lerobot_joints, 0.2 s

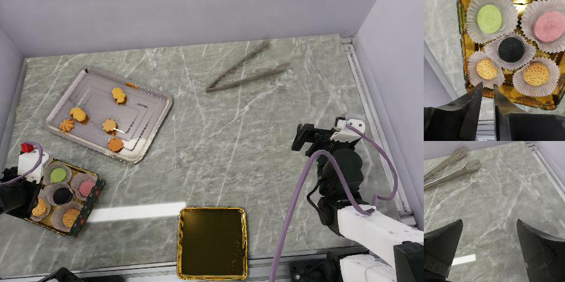R joints 3 77 12 54 13 7, 344 -317 118, 97 -16 -18, -18 -98 -8, 83. L joints 26 69 42 -39 7 49, 224 420 91, 42 6 -91, -37 -90 -23, 19. Camera 47 -30 790, 39 -1 -92, -7 -100 -2
{"right_j1.pos": 2.7, "right_j2.pos": 76.6, "right_j3.pos": 11.9, "right_j4.pos": 53.7, "right_j5.pos": 13.5, "right_j6.pos": 7.0, "right_grip.pos": 100, "left_j1.pos": 25.9, "left_j2.pos": 69.0, "left_j3.pos": 41.9, "left_j4.pos": -39.0, "left_j5.pos": 7.5, "left_j6.pos": 48.9, "left_grip.pos": 22}

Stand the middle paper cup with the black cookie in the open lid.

{"right_j1.pos": 2.7, "right_j2.pos": 76.6, "right_j3.pos": 11.9, "right_j4.pos": 53.7, "right_j5.pos": 13.5, "right_j6.pos": 7.0, "right_grip.pos": 100, "left_j1.pos": 25.9, "left_j2.pos": 62.5, "left_j3.pos": 35.6, "left_j4.pos": -30.3, "left_j5.pos": 3.8, "left_j6.pos": 16.2, "left_grip.pos": 22}
